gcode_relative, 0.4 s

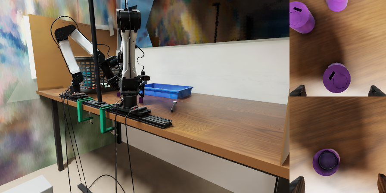R 204 -118 56, 46 -12 -88, -28 -96 -2, 61. L 254 148 60, 42 -18 -89, -38 -93 0, 51. Camera -519 -792 242, 74 64 -20, 66 -75 0

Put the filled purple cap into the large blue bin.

T1 G91 G1 X-0.7 Y0.2 Z-7.5 A0.3 B0.6 C-1.4 S62.0
T2 G91 G1 X0.0 Y0.0 Z0.0 A0.0 B0.0 C0.0 S51.6
